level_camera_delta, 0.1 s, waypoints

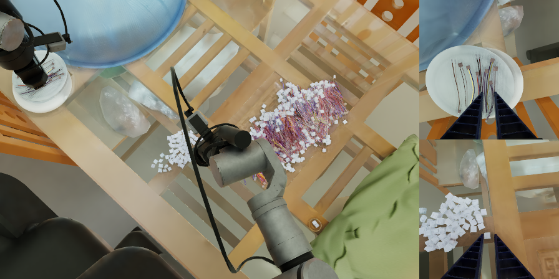R -15 983 228, -34 85 40, 75 -1 66, 19. L -445 929 377, 0 100 0, 55 0 -84, 19. Camera 996, 0 97 23, 100 0 0

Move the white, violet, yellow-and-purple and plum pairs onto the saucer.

R499502498500500500481 L500501500500500500512
